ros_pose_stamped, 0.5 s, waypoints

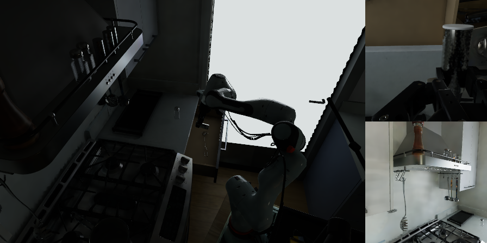R 436 -372 198, 22 19 -96, -35 93 10, 32. Camera -52 642 1205, 38 -65 -66, -86 -51 0
pose: {position: {x: 0.4361, y: -0.3720, z: 0.1982}, orientation: {x: -0.169, y: 0.975, z: 0.074, w: 0.124}}
gripper: {position: 0.0319}

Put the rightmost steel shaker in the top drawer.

pose: {position: {x: 0.4397, y: -0.3973, z: 0.0375}, orientation: {x: -0.163, y: 0.986, z: 0.012, w: 0.044}}
gripper: {position: 0.0002}
